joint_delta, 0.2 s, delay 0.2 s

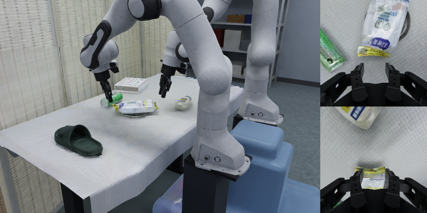R joints 25 2 7 -152 18 167 101, 406 -2 112, 16 18 -97, -76 65 0, 45. L joints 22 31 -26 -109 3 131 71, 607 191 98, -10 -18 -98, -87 49 0, 45. Camera -375 1088 573, 55 -75 -37, -81 -59 0

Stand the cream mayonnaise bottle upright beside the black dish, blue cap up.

R501489486479479492506499 L502505505519504482504500
